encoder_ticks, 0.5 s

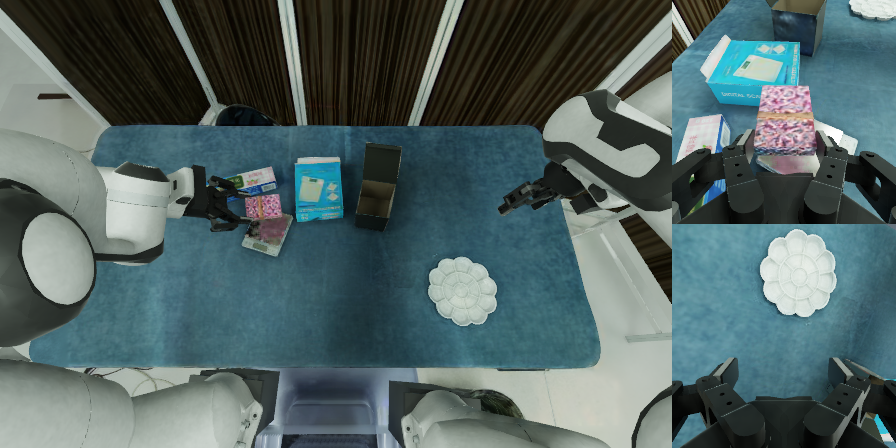R joints 0 -5 -18 -133 10 119 90, 443 -365 233, -8 22 -97, -33 91 24, 85. L joints 19 12 0 -142 -68 125 106, 455 252 110, 22 -72 -66, -97 -25 -6, 56. Camera 115 0 870, 38 3 -92, 7 -100 0
2043,1989,1840,530,2165,3406,3074,85,2260,2181,2052,430,1276,3473,3259,56

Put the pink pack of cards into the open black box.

2043,1989,1840,530,2165,3406,3074,85,2179,1920,1961,340,1520,3606,2913,15
